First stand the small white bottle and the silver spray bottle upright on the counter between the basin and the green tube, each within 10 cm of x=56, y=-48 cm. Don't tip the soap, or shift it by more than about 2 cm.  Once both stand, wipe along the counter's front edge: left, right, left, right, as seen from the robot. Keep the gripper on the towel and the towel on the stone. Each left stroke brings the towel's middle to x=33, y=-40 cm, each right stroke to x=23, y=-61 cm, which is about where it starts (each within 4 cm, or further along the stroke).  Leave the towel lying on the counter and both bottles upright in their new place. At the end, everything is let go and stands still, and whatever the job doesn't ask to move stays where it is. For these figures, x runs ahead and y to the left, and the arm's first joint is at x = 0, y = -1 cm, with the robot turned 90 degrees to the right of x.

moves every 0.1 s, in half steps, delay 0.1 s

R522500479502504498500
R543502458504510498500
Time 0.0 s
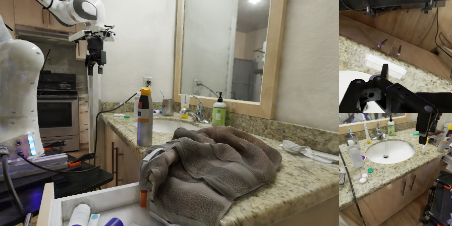C508 R409493487502599488424509564088e348408391

R563502438505514495500
R573504424505516493500
R575504420507514493500
R573504420509512491500
R555504439507508491500
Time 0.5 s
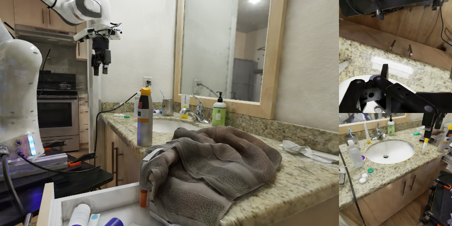C508 R421493476502599490432508573088e345409389

R555504439507508491500
R559504436507510491500
R568506429507512491500
R555504441505508493500
R555504441505508493500
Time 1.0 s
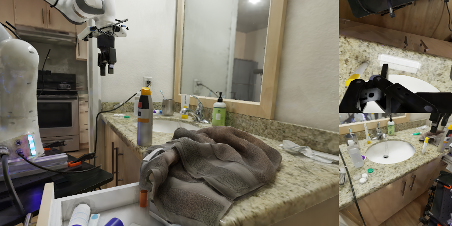C508 R431494465504600493439508579088e342411387

R559504438505508491500
R568506429507510491500
R555506443505508491500
R555506441505508493500
R559506438505510491500
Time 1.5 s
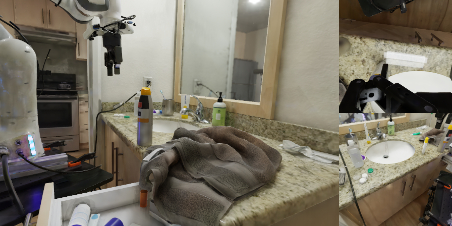C508 R441494455506600496445507583088e341412388

R568506429505510491500
R555506443503508494500
R557508440503508494500
R563506440503510494500
R574506430503512494500
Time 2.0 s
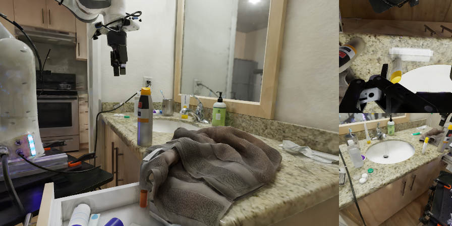C508 R451495445509600499452505588088e340411389

R561504442503508494500
R565500439501508494500
R571500437501510494500
R578498430501512494500
R565500441501508496500
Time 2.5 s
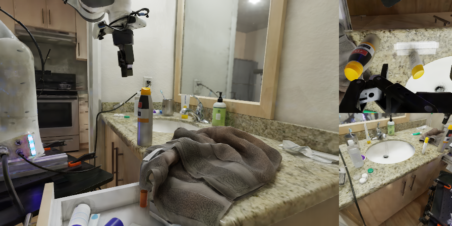C508 R461495434511599501460503592088e343410391

R567500437501508496500
R572500434501510494500
R576500430501512494500
R565500437499508494500
R559502444498506496500
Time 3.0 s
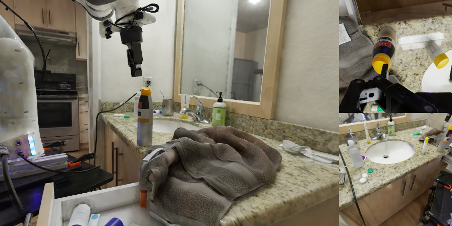C508 R472496424514599504468501595088e348407394

R552500451498506496500
R549500456500506496500
R543500460
R536498465
R531498472500502496500
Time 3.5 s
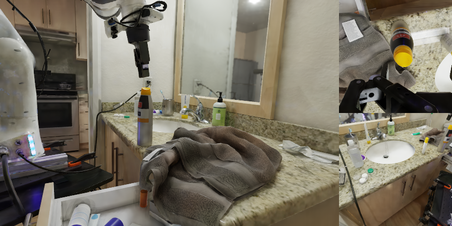C508 R478496417515599503472501596088e353405396

R529498476
R528498478502502498500
R527498476
R526498479502502498500
R522498485
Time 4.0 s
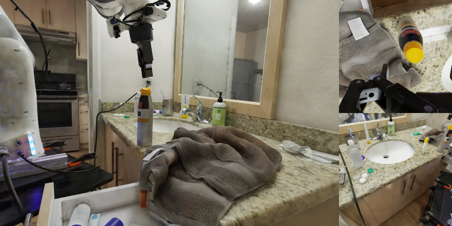C508 R481496414516599503474502597088e355405396

R517498492
R513498494
R511496495
R512496497
R509498495
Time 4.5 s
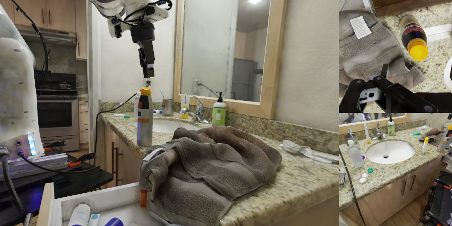C508 R482496413516599503475501597088e356404397

R508500497
R504500498
hold
hold
hold
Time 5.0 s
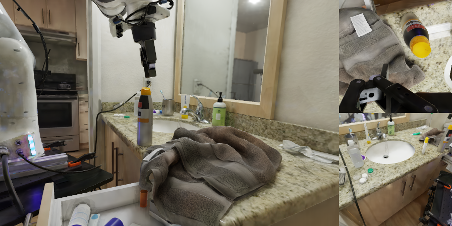C508 R483496413517599503474501597088e357404397

hold
R486526504
R477552507500498500500
R473574507
R474582505
R480574502
R486552502
R488542501
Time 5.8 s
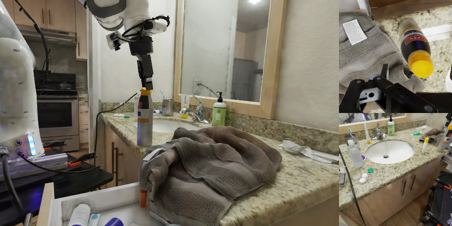C508 R481508414516599504474500597088e359404398

R492534501
R492534499
R492532501
R490530501
R490528503
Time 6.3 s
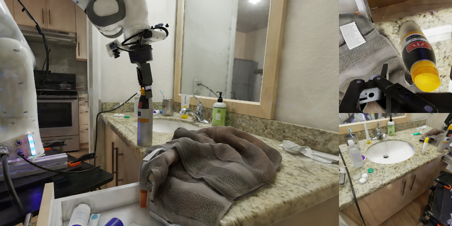C508 R481513413516599504474501597088e362403399

R490526503
R493526505
R493520505
R493514507
R491510507
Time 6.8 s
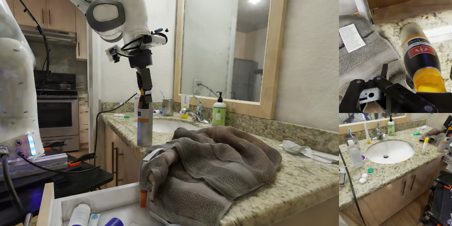C508 R481516413516599503474501597088e363403400

R491508507
R493506507
R495502507
R497498504
R496496502
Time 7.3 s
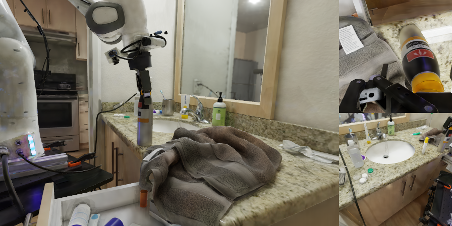C508 R480518414516599503474501596088e364403400

R498496500
R498496500
hold
hold
hold
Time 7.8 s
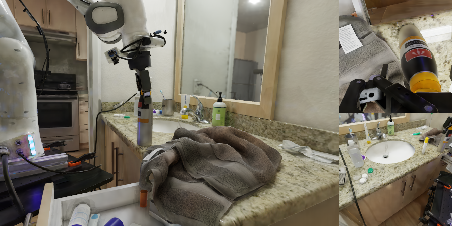C508 R480517414517599504473501596088e363403400

hold
R500502498500500500460
R500502498500500500460
R500500500500500500460
R500500500500500500460
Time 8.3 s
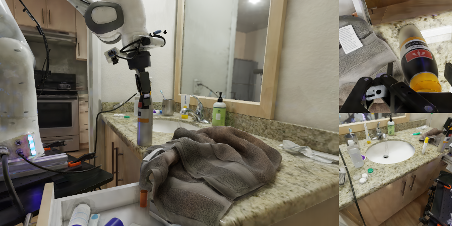C508 R480517414517599504473501596065e363403399

R500500500500500500460
R500500500500500500460
R500500500500500500460
R500500500500500500460
R500500500500500500460
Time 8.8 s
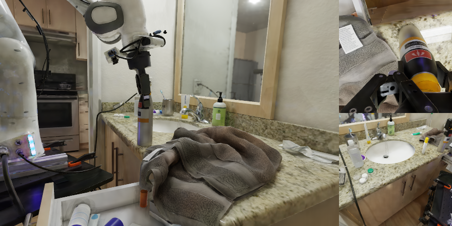C508 R480517414517599504473501596048e362403399

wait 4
R500454500
R500406500
R524372517
R548352532
R569390548
R580434560
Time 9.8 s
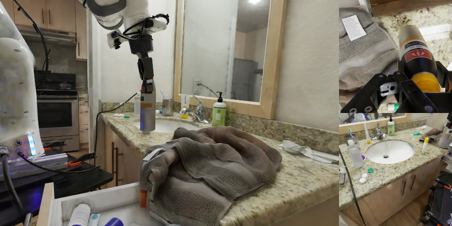C508 R484500416519598504471501596048e360404398

R585474568499502506490
R573494555497504506490
R579500555497504506490
R586498558499504506490
R595496565
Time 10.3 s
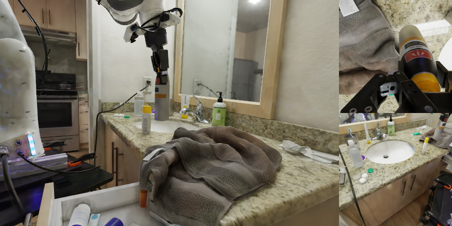C508 R495497425518598504471502596048e370402404

R584496556
R586498556
R588498559
R595498565
R582498556
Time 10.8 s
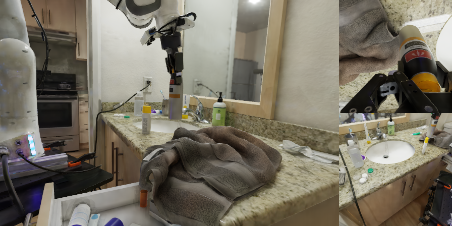C508 R508497434518598503473502596048e382403413

R582500560
R583502564
R590500571500496504490
R576500563500496504490
R579504565500496504490
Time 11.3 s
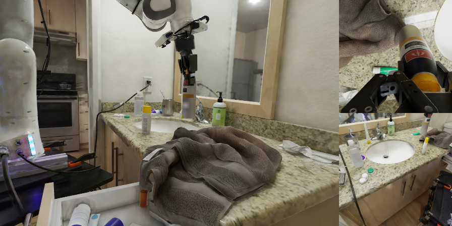C508 R521497443519598502473503596048e394406423

R583508568503496506490
R590508573503496506490
R579510565503496506490
R581514564502496504490
R583516566502494504490
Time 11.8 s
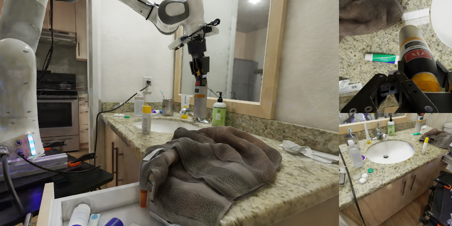C508 R533498452519598502473503596048e405411432

R590516571505494505490
R576514563505496505490
R581518564505496505490
R583520568505496505490
R588520576505496505490
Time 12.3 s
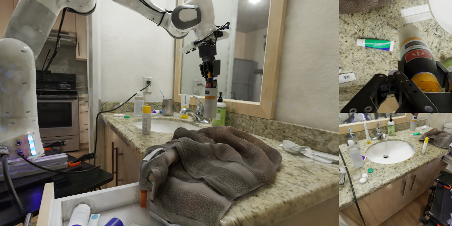C508 R546499460519598501472504596048e416420439

R577520567505496505490
R572540563505496505490
R564554559507498505490
R559560555507500505490
R544552547507500505490
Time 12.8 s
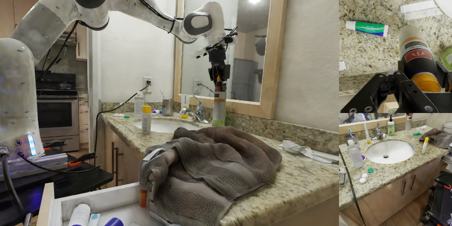C508 R557504468518598501470505595048e426431443

R531548538509502505490
R518544532509502505490
R509540527509502505490
R505538526511502505490
R505534526510502503490
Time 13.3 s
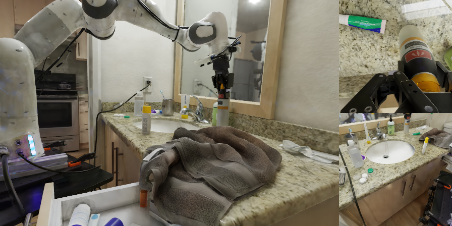C508 R560511469517598499470506595048e431438444

R507532525510502503490
R507532525510502503490
R505532526510502503490
R505532526510502503490
R505526526510502501490
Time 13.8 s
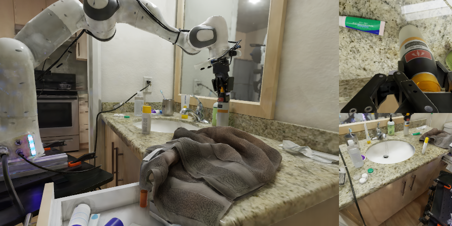C508 R560515470517599499470506595048e432439445

R505522524510502501490
R503516524510502503490
R501516524510502503490
R501514524510502503490
R502512518508502503490
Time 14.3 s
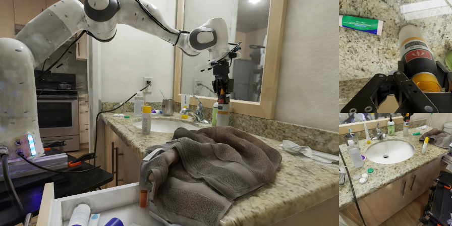C508 R561516471517599501470504595048e433440445

R503508512506502501490
R505504505
R502500504
hold
hold
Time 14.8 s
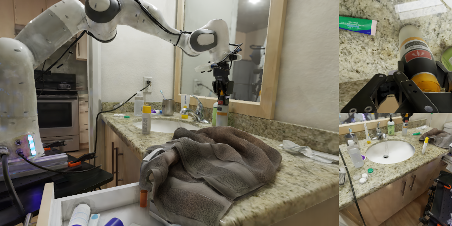C508 R561517472516599504471501596048e433441444

R500500500500500500534
R500500500500500500534
R500500498500500500534
R498502498500500500526
R498504498498500500516
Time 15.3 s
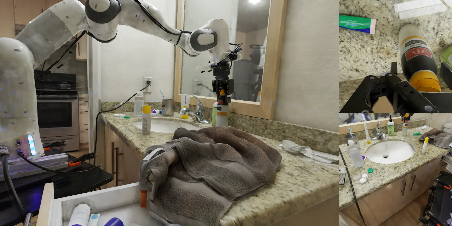C508 R561517473517598504471501596075e433441444

R498504498498500500507
R498504498
R498504498
R498502498
hold
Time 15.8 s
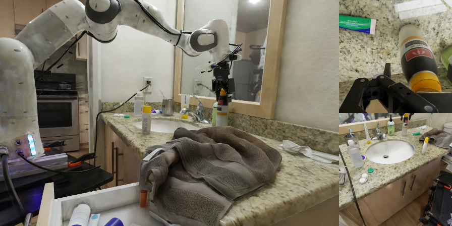C508 R561517473517599504471501596082e433441444

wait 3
R491456495
R483412494
R462378487500502500500
R439358479498504502500
R412398473499510504500
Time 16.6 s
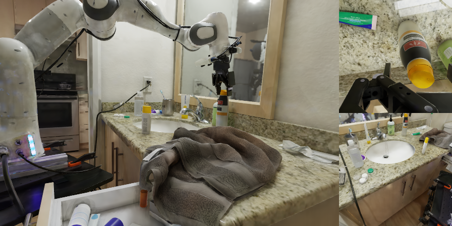C508 R560504473519598505471501596082e430436443

R391450467499516506500
R375496465497520508500
R398514471499516506500
R396520473499516504476
R393520469500516502476
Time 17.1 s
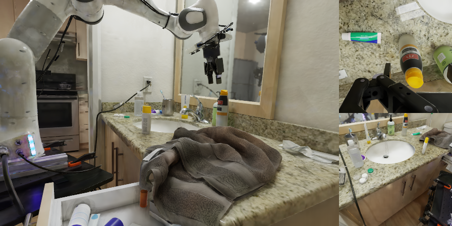C508 R547499469517598502482501598080e418423441

R385520466500518500478
R402512472500514500489
R398510473500514502500
R394512473502516502500
R389514470502518500500
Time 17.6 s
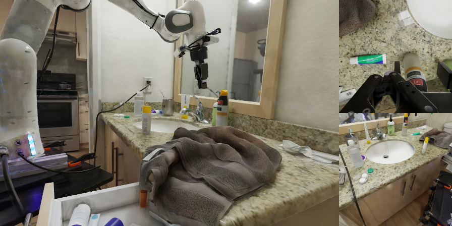C508 R532502465517599499493502600057e407414437

R408510475502514500500
R404510474502514500500
R400510472502516500500
R393514469500518498500
R410508477502512498500
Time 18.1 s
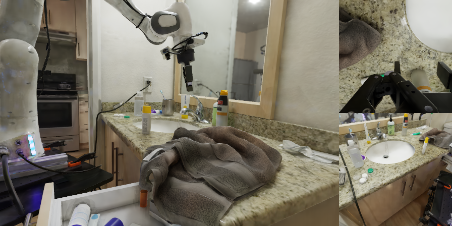C508 R518506461516599497505502600057e397408430

R408508477502512500500
R404508476502516500500
R398512473502518498500
R417508478502514498500
R413508479504514498500
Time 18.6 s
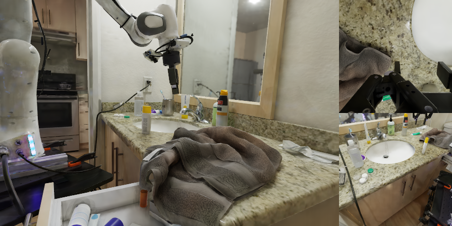C508 R503509457516599495515503599057e387404422

R408510477504514498500
R406512477502516498500
R419508482502512498500
R427504483502512498500
R439502481501510496500
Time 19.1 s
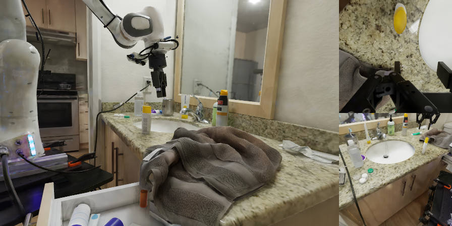C508 R489513455515599494524502597057e379402413

R447502480501510496500
R455502479501508496500
R462500483502508498500
R470498484500506498500
R474496485
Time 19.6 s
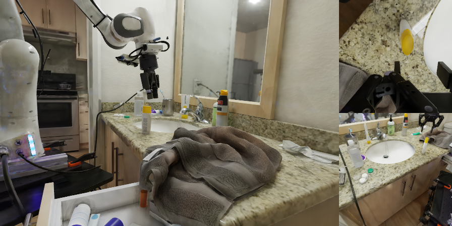C508 R482514453514599494530501596057e374402408

R476496485500504496500
R478498483
R478498483500504496500
R484496484
R490494487
